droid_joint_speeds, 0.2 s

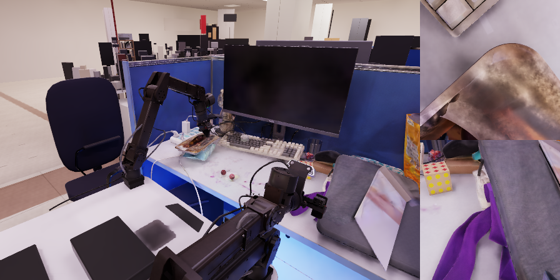R joints 1 5 4 -11 1 1, 244 -293 138, 96 3 -27, 3 -100 0, 88. L joints 9 116 97 -57 6 31, 440 330 82, 20 -11 -97, -44 -90 1, 35. Camera -362 -522 554, 64 66 -39, 72 -70 0

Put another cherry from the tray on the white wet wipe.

[0.00, 0.00, 0.00, 0.00, 0.00, 0.00, 0.00, 0.00, 0.02, -0.07, 0.10, 0.00, -0.01, 0.60]
